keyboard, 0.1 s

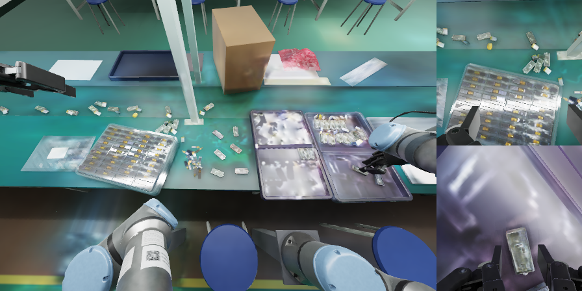R 638 594 198, 0 100 0, 67 0 75, 39. L -372 232 251, -2 88 48, 100 2 1, 88. Camera 640, 0 89 45, 100 0 0

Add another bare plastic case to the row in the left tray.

R> d8 s4 q1
